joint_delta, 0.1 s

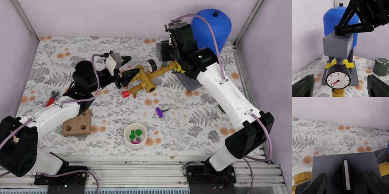R joints 31 91 97 -42 16 10, 416 -117 334, 81 14 -57, 19 -98 2, 39. L joints -29 81 48 34 30 -1, 342 22 308, 52 -85 1, -85 -52 1, 60. Camera -161 4 956, 49 -4 -87, -1 -100 4

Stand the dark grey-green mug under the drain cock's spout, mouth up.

R512468520458507504501 L500500500500500500501
